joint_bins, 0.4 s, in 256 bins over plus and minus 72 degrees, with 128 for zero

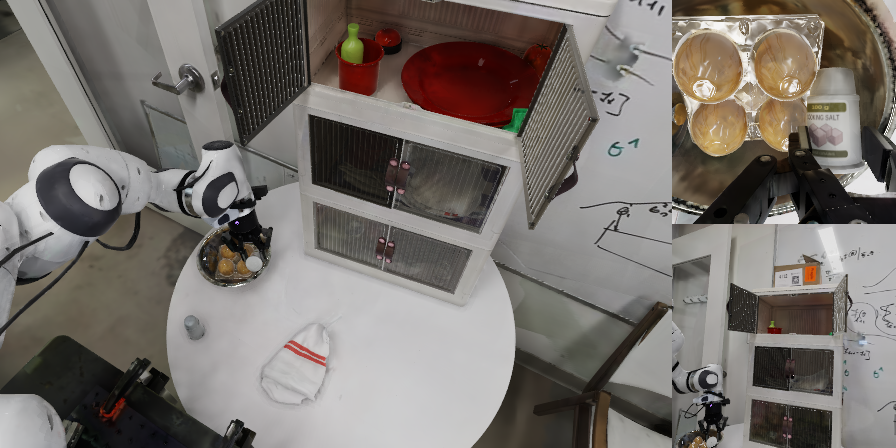R joints 43 91 -33 -63 37 129 159, 596 173 81, -17 -22 -96, 50 -86 11, 42. Camera 131 -338 1100, 53 29 -80, 49 -87 0

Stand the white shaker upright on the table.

134 113 125 110 129 128 123 5
